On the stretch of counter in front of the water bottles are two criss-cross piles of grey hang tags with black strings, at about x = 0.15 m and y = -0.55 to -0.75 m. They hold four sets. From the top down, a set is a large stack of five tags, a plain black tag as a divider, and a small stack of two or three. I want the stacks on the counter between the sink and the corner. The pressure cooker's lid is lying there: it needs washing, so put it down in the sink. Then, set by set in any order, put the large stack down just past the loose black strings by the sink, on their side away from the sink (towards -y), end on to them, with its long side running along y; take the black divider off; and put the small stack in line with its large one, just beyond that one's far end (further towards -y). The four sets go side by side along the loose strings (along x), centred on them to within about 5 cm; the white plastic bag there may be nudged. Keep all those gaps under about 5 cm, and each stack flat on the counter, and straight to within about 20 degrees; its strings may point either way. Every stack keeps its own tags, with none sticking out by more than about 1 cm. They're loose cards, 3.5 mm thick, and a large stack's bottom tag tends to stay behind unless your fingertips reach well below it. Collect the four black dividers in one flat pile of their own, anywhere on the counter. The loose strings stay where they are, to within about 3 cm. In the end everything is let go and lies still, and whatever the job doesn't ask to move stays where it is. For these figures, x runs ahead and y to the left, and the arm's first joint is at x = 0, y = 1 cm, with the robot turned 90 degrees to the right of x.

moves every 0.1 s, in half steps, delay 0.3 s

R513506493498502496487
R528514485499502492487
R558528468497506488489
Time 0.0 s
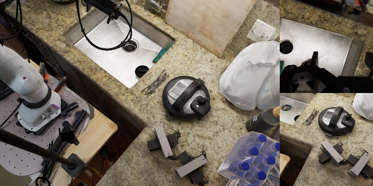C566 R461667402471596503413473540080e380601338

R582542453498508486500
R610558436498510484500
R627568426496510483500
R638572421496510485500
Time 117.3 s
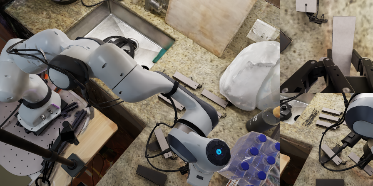C566 R554738273501600500590500543034e456646340

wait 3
R507504513500494500490
R511502525500490500490
R522504557500482500490
R531504584500472500490
R541506617500462500490
R547506638500456500490
R550504648500452498490
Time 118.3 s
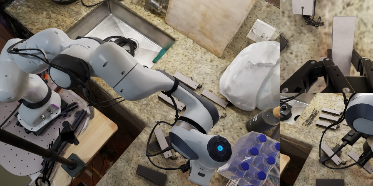C566 R555738277500600499589500546034e457646341

R552504651502448498490
R550502644502450496490
R549502634502450496490
R542512613500462496490
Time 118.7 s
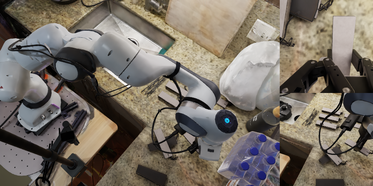C566 R562740298499600499578502563034e458647349

R538524595500472496490
R528544559500484498490
R521560532500490496490
R517558510498492496490
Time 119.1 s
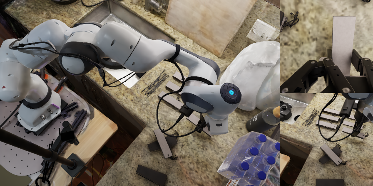C566 R569741319499600500563501577034e459648355

R514548502499494494490
R514528502501496494490
R514512504503496494490
R514504504503496494490
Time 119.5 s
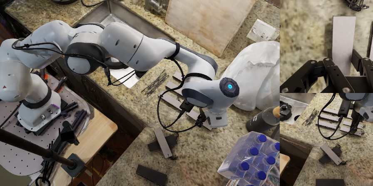C566 R570747325498600499560502580034e460651357

R514504504503496494490
R514504504503496494490
R512504503503496494490
R512504503503496494490
R508504503
R504502504
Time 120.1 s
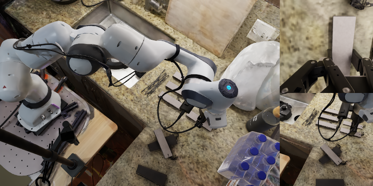C566 R571750325498600498560502580034e461653357

R502502504
R502502504
R500502504
R500502504
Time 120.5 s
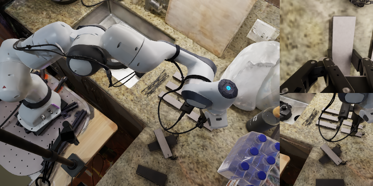C566 R572750325500600499559501581034e461653357

R500502504
R498502504
R498502504
R496502504
R496502504
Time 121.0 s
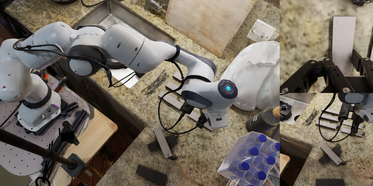C566 R573751325501600499558500581034e461653357

R496502504500500502520
R496502504500500502520
R496502504500500502520
R496500500500500502514
R494484495500500502506
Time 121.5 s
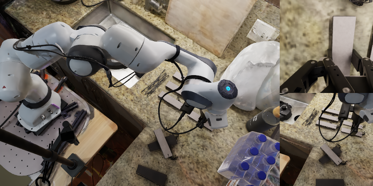C566 R573751325501600499559500581037e461653357

R497466494
R491438491
R483412490
R450410478500508502500
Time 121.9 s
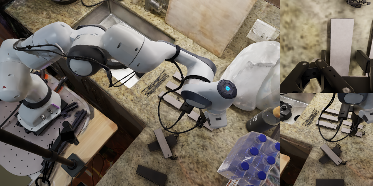C566 R573751326501600500558499581054e460653357

R417418471500514504500
R373440462499528506526
R346456457499542506526
R328466455500552504524
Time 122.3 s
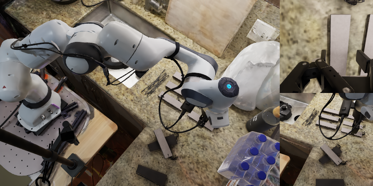C566 R572744324503600500560498580054e458648357

R320470458500556504516
R325470462502556502508
R337470468502552500500
R360470474500544500500
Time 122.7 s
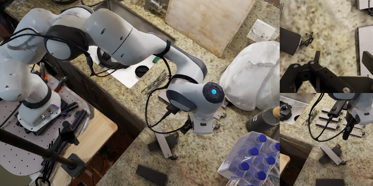C566 R557740317501600499572500570072e451635360

R381470481500538500500
R413470486500528500500
R439470489498522500500
R465472492498514500500
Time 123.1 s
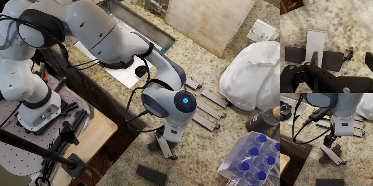C566 R535739310500600500588500548080e440622362

R483472492496508500500
R493474493
R497474492
R499474490
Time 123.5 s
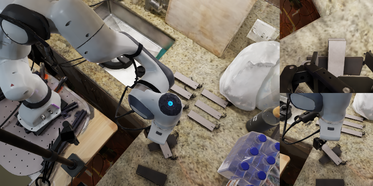C566 R523738309500600501593499537080e433616361

R501474488
R501476490
R501482494
R500490498
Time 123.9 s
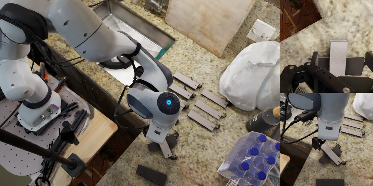C566 R523738309500600500593500536080e431615361

hold
hold
R498504502
R498504502
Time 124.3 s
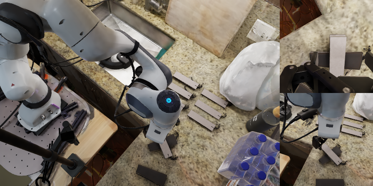C566 R523735308501600499594499535080e430614360

R498504500
hold
hold
hold
hold
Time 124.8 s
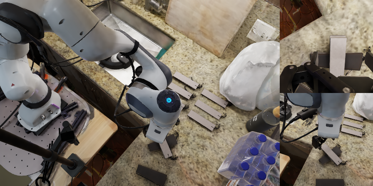C566 R523735308501600499594500535080e430614360

hold
R502518496
R502534496498500498500
R504560496496500496500
R508580497497500494500
R510580499497498494500
R510570497499498494500
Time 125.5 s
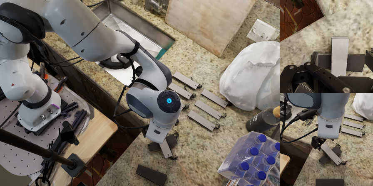C566 R522736308500600499594501535080e430614360

R513544495499498492500
R515524496501498492500
R515508496503498492500
R514504498503498492500
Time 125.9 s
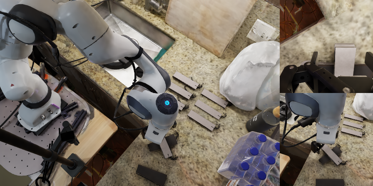C566 R521747308499600496594502535080e435618362

R516502500503498490500
R516502500503498490500
R512502501503498494460
R506502501502498496460
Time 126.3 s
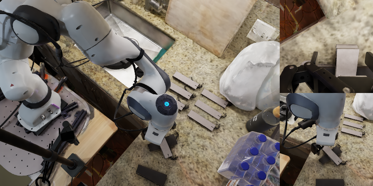C566 R521749308499600496594502535080e437619363

R502500500500500498460
R502498500500500498460
R500498502500500500460
R500500502500500500460
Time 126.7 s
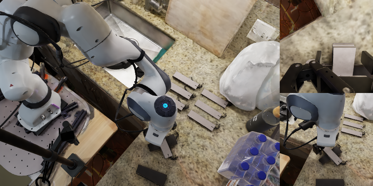C566 R523749308502600497593499536065e437620362

R498500502500500500460
R498498502500500500465
R498480502500500500466
R498462502500500500466
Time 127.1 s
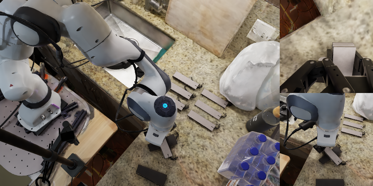C566 R523749308503600497593499536035e437620362

R498450502500500500466
R496442502
R490454501
R486468502499500506490
